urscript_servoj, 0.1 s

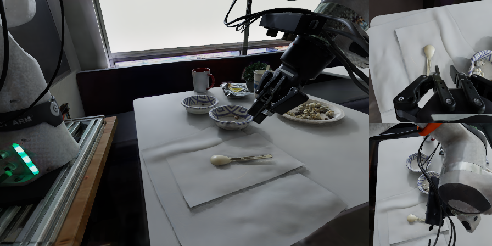R joints -1 32 -10 -101 7 100 -7, 495 -74 111, -53 14 -84, 14 99 7, 29. Camera 277 -408 287, 14 88 -46, 98 -18 -6
servoj([-0.0186, 0.5663, -0.1741, -1.7650, 0.1308, 1.7483, -0.1156])
rq_move(170)

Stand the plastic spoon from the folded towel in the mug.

servoj([-0.0681, 0.8421, -0.1941, -1.4391, 0.1191, 1.5800, -0.0778])
rq_move(169)
